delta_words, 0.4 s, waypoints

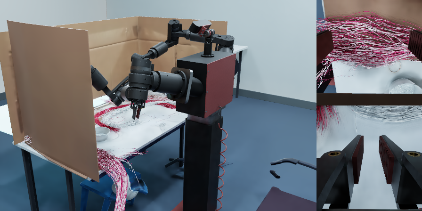R -141 759 1882, -19 98 11, 77 8 64, 20. L -388 655 1479, -1 100 -3, -82 1 58, 86. Camera 848, 0 34 94, 100 0 0

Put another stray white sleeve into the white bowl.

R right 66 down 23 away 46 tipnear 8 cw 27 tipright 7 open 1 L right 0
